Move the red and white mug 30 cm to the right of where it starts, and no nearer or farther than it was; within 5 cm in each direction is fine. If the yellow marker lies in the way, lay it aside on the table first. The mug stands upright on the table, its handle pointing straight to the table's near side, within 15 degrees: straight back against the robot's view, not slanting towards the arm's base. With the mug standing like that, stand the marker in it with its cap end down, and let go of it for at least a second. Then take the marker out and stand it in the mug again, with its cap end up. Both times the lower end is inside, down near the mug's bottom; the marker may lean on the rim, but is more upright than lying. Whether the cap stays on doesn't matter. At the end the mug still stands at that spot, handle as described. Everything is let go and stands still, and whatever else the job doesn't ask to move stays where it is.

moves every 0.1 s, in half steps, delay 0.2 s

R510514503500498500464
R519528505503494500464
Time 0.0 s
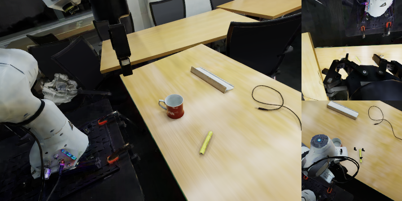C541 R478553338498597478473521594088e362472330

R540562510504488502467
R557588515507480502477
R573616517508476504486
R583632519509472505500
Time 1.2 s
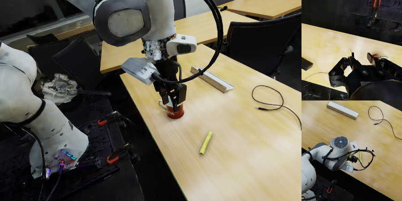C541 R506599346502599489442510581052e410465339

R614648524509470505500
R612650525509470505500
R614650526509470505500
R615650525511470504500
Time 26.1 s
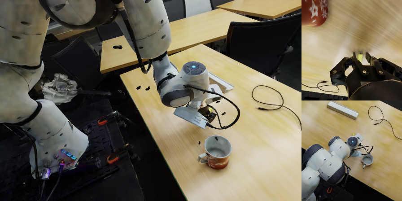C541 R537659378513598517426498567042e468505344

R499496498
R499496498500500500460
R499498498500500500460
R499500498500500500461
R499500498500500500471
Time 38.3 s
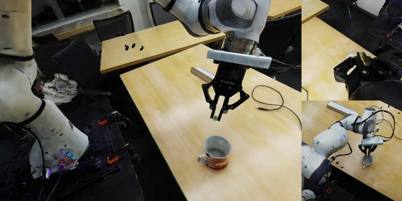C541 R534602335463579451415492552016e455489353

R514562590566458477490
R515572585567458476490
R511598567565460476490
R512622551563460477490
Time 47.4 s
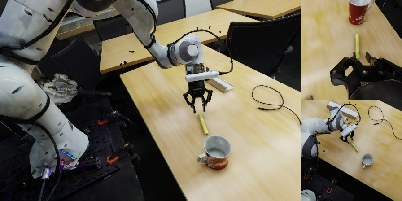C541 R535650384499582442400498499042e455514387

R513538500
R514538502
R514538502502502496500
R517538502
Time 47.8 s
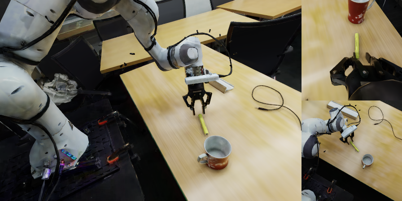C541 R534653383498582442400497499042e456515387

R518532504
R519528505
R520522507
R519520508
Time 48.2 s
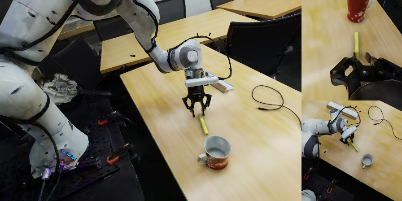C541 R534655383498582442400497499042e456516387

R519520508
R519520508
R518518507
R512514503
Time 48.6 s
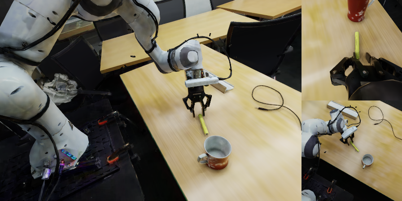C541 R534656383499582443400498499042e457517387

R507508502
R504502502
hold
R498496501
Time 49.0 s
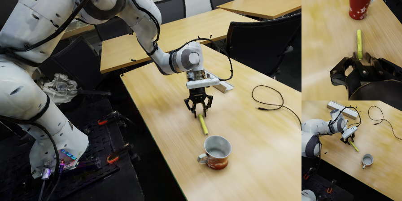C541 R536658384500582443400499500042e458520388

R497496500
R494498499
R494498499
R494498499
R494498499
R494498499
R494498499
R496498498
R496498498
R496496498
R496496498
R496496498
R496496498
R496496498
R497496500
R497496500
R498496501
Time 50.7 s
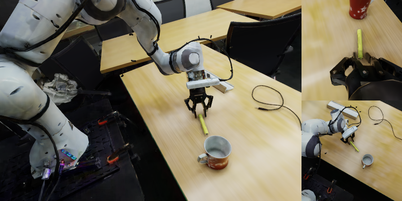C541 R536658384500582443400499500042e458520388

hold
R500498500500500500460
R500500500500500500460
R500502500500500500461
R500502500500500500471
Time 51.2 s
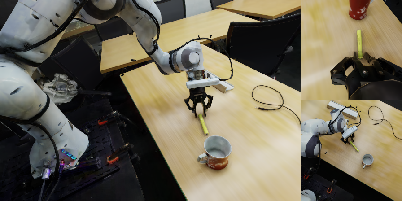C541 R536658384499582443400499500034e458519388

R500502500500500500480
R500502500500500500483
R500502500500500500483
R500502500500500500483
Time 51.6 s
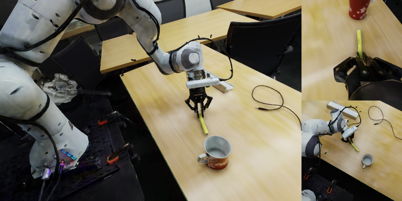C541 R536658384499582443400499500017e457517387

R500470500506502498490
R500438500513504497490
R502390496531510494490
R503352490545512490490
R498328481555514490490
R492318476561516491490
R486320465567518489490
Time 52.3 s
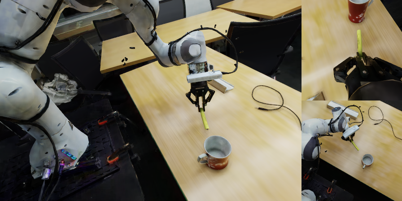C541 R539642384500590457400503507017e454504379

R486326458567518486490
R489354430571518484490
R491378406572518482490
R498422373569518482490
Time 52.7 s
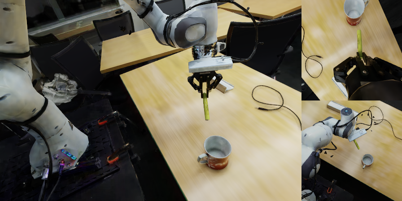C541 R539616379501599490402503520017e446483359

R506456350565520480490
R513486339558518481490
R520504339554518481490
R522510367543514484490
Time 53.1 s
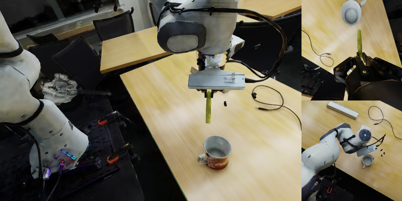C541 R538606362507597523405499530017e438475343

R522510395536510488490
R525508443521504491490
R529506475511500494490
R530504497504498495490
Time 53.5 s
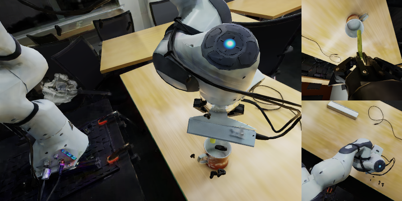C541 R537607339516588545408497539017e438475332

R530504502
R528504496
R525504491
R523506487
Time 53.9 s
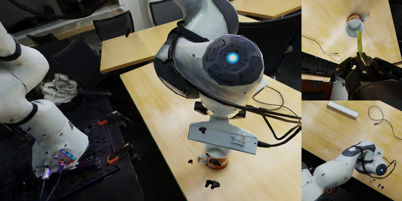C541 R538607340517587547408497538017e438475331

R516506488
R508506491
R504504495
hold
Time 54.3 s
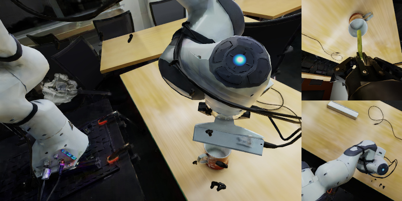C541 R541607339518587547407498538017e440476330

hold
R497496500
R497496500
R497496500
R497496500
R497496500
R497496500
R497498500
R497498500
R496498501
R496498501
R496500501
R496500501
R494502502
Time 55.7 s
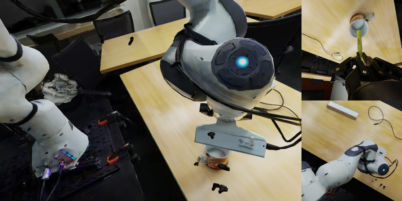C541 R542607339518586547407499538017e441477330

R494502502
R496500501
hold
hold
hold
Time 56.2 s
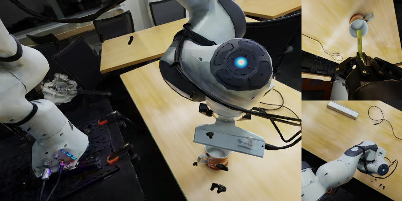C541 R541607339518587547407499538017e440477330

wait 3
R500528500
R500554500
R500592500
R503624500
R507628502
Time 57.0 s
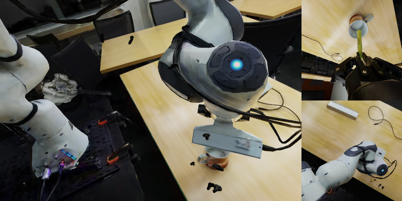C541 R540610339518587546408499539017e441477330

R512622506503500500490
R522590509
R529562508
R532538506505500496490
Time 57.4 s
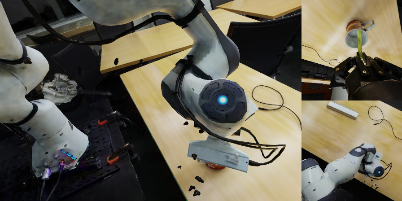C541 R537628339517588545408497539017e450484329

R531524504505498496490
R528514504505498496490
R525512503505498496490
R521510504505500496490
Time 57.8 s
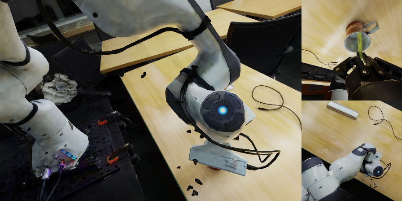C541 R538632339517588545408497539017e453487328

R521510504505500496490
R518510504
R518512504
R517510502
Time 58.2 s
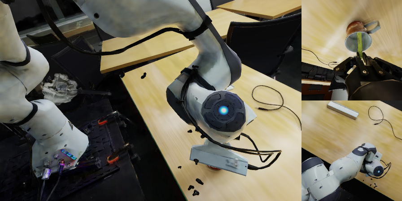C541 R539632339517588545408498539017e454488328

R513510500
R508506501
R504502502
hold
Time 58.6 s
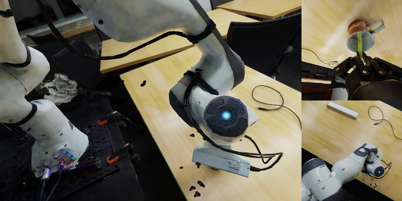C541 R541633339518587547408498539017e455489326

R498496501
R497496500
R497496500
R497496500
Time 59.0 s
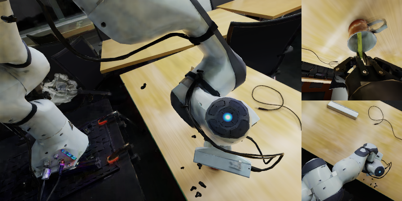C541 R542633340518586547408498539017e455490326

R497496500
R497496500
R497496500
R497496500
R497496500
R497496500
R496498501
R496498501
R494500499
R494500499
R494500499500500500527
R494500499500500500527
R496498501500500500526
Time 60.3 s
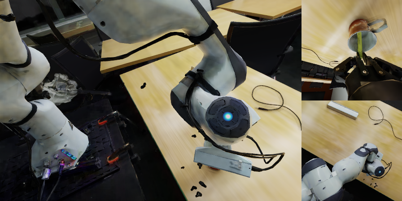C541 R542633340519586547408499539017e455489326

R497498500500500500518
R496474495500500500509
R495452491
R492414483
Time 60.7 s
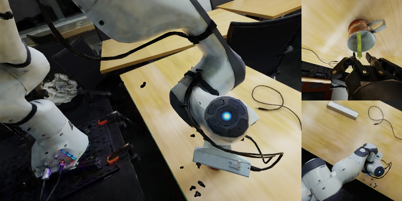C541 R541632339518586547408499539044e454488326

R488386481
R484386482
R479400486
R477438493499496506500
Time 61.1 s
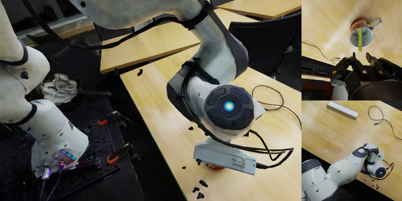C541 R542622337521586547408500540044e449484327

R478474497498496507500
R482498499498496507500
R487508500499498508500
R492508499498498507500
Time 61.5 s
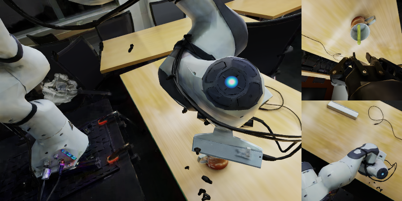C541 R541611336521586547408501540044e442478328

R494506499498498507500
R497504500
hold
hold
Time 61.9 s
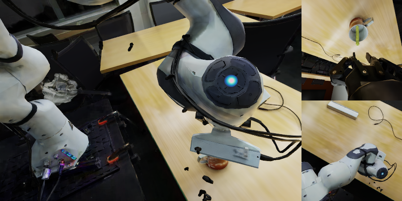C541 R539611336519587546408499539044e441477329

R506502498
R506500498
R507500500
R507500500
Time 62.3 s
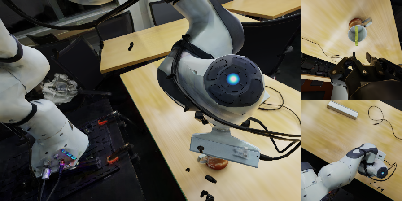C541 R539611336518587546408498539044e441477329

R506502501
R504504499
R503504500
R503504500
hold
